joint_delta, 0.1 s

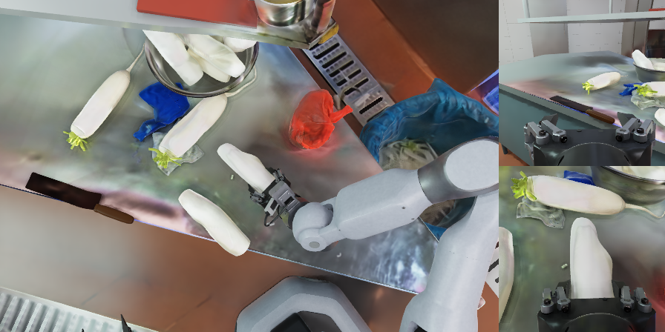R joints -123 -45 68 126 129 4 48, 493 -177 62, 65 1 -76, 14 -98 12, 62. L joints 100 -63 -73 -136 -41 34 22, 412 321 187, 92 -27 -27, -28 -96 1, 90. Camera 323 -23 1260, 17 -12 -98, -59 -81 0

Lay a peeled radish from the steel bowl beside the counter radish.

R472499509492481508503459
